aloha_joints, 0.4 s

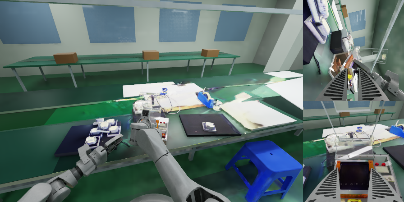R joints -56 18 -31 -84 20 -37 -53, 529 43 139, 83 -11 -55, -15 -99 -2, 88. L joints 84 42 11 -80 -103 22 -39, 399 210 133, 81 -59 1, -13 -17 98, 30. Base. Camera -117 26 685, 87 0 -50, 0 -100 1
[1.468, 0.741, 0.193, -1.402, -1.805, 0.387, -0.678, 0.25, -0.979, 0.312, -0.533, -1.457, 0.342, -0.643, -0.919, 0.73, 0.000, 0.000, 0.000]

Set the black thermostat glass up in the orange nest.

[1.468, 0.741, 0.193, -1.402, -1.805, 0.387, -0.678, 0.24, -0.957, 0.288, -0.548, -1.422, 0.378, -0.605, -0.925, 0.64, 0.000, 0.000, 0.000]
